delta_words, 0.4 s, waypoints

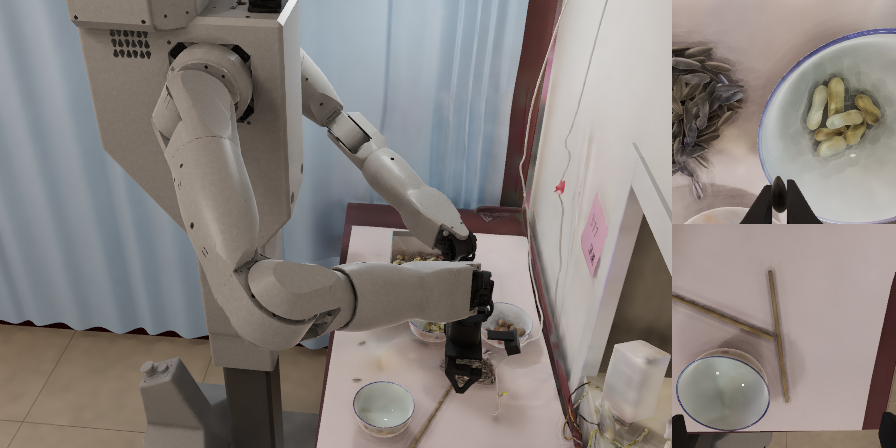R 239 1029 998, 0 100 1, -13 1 -99, 89. L 279 1194 1356, -2 100 1, -46 -2 89, 7. Base. Head 0 62. Camera 1314, 0 56 83, 100 0 0

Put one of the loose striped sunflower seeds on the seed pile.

R right 0 tipaway 0 L right 38 down 31 near 70 cw 12 tipright 1 close 1 B500500500
